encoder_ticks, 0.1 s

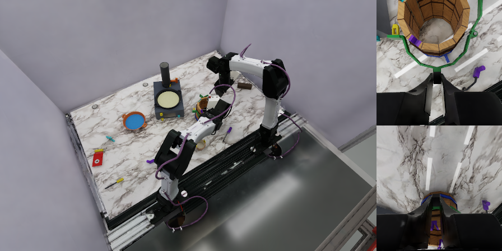R joints 11 105 86 -70 16 87, 343 -247 101, 6 -26 -96, -97 -24 0, 15. L joints -68 102 72 -21 -26 -28, 223 -80 103, 61 -37 -70, -51 -86 0, 15. Camera -183 311 940, 45 -29 -85, -54 -84 0
2171,3241,3030,1249,2229,3043,15,1273,3208,2869,1805,1757,1727,15

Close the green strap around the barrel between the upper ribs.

2187,3255,3018,1282,2228,3011,0,1295,3199,2828,1854,1799,1771,0
